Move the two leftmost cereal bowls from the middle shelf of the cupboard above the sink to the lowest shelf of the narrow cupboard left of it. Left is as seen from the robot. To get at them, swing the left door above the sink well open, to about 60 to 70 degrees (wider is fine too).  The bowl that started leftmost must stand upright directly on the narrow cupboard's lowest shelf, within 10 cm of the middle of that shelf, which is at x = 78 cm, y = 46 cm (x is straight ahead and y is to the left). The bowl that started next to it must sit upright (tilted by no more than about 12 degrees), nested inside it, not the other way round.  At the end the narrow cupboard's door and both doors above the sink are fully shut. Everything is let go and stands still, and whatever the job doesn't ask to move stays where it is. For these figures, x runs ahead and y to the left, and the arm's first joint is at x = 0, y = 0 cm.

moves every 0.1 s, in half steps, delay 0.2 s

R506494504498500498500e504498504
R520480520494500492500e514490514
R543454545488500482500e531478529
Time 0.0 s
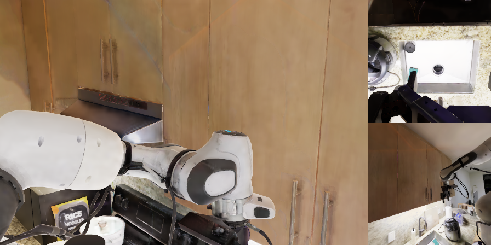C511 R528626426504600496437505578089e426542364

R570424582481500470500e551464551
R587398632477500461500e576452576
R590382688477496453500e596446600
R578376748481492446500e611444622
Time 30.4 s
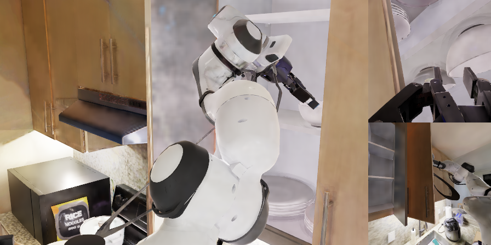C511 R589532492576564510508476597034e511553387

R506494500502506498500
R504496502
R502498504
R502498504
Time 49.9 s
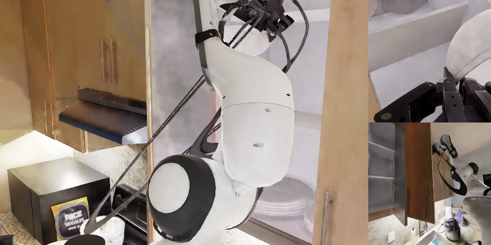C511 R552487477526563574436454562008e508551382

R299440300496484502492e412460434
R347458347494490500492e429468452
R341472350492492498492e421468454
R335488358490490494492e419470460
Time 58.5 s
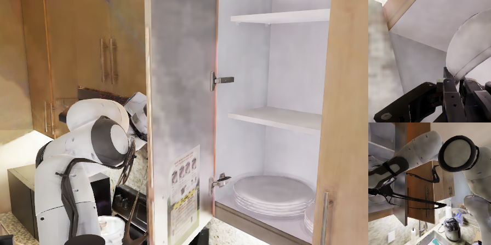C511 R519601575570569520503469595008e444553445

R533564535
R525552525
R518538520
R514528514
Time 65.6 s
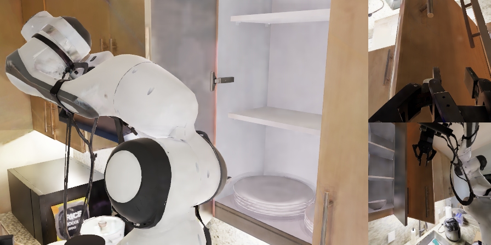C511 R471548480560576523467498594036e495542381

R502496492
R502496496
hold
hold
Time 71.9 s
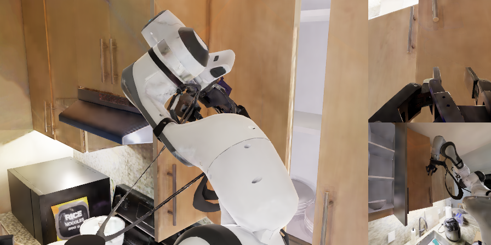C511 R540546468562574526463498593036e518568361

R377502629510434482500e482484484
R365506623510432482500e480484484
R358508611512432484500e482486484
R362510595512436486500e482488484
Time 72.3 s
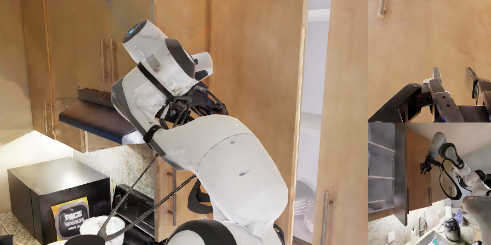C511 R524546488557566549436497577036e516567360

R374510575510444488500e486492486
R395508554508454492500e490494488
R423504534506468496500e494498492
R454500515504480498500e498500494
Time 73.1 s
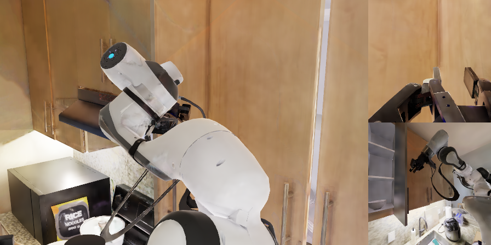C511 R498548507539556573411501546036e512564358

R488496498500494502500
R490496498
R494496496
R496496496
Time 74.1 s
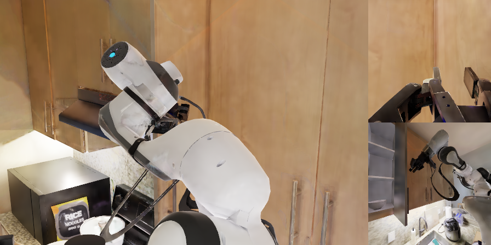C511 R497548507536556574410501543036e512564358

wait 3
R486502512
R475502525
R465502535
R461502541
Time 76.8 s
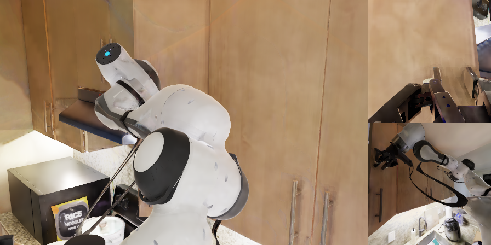C511 R469549552517558580402499521036e504547395

R509484614504488496500
R514484606504488496500
R520484608504488496500
R526482607504486496500
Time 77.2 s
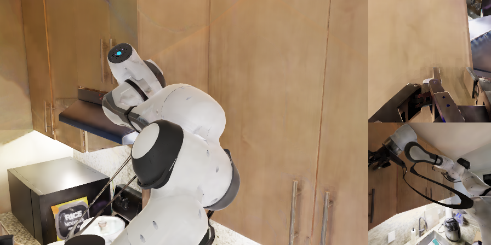C511 R470550566511558581401499515036e502547406

R530482599504488496500
R521470558506492498500
R510460516506494498500
R503446474504498500540
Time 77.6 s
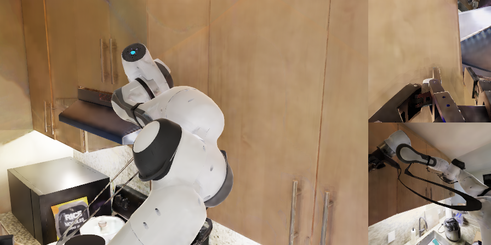C511 R473550578507558581400500509036e501549416

R497438446504498500540e497480454
R497454452502500498540e495480458
R501480466500502496540
R500504484496502496531
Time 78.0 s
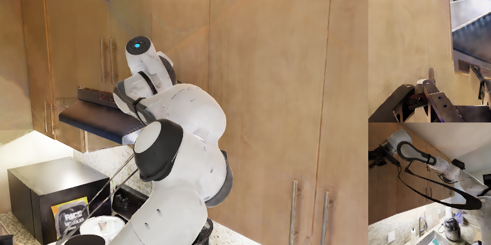C511 R474541576504556583400498506053e501550415

R498514494496502496522
R498512496496502496513
R500510496498502496500
R502506496
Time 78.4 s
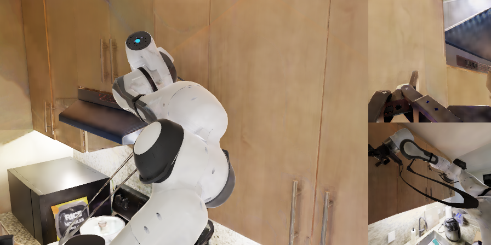C511 R473539573504555583400498505087e502549413

R504502498
hold
hold
hold
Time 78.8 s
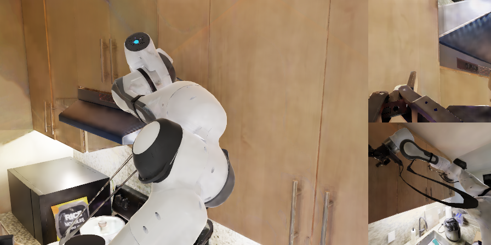C511 R474541573505556583400500506089e501548412

hold
hold
hold
hold
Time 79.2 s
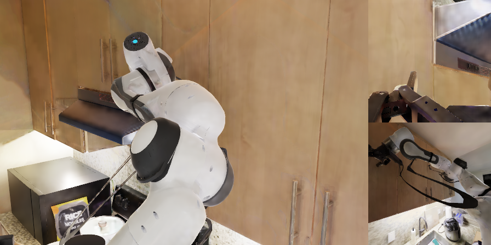C511 R474540572505556583400500506089e501548412

hold
hold
hold
hold
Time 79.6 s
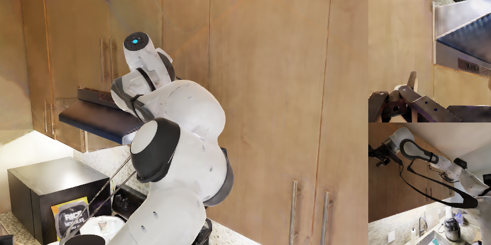C511 R474540572506556583400500506089e501548412

hold
hold
hold
hold
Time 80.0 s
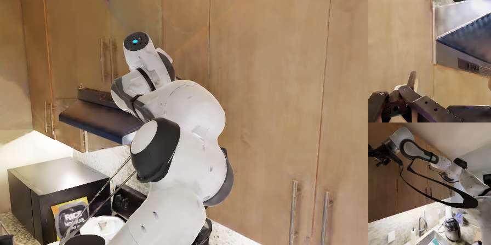C511 R474540572506556583400500506089e501548412

hold
hold
hold
hold
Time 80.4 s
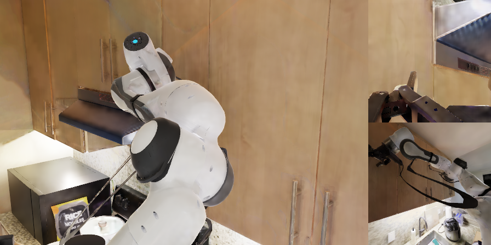C511 R474540572506556583400500506089e501548412

done
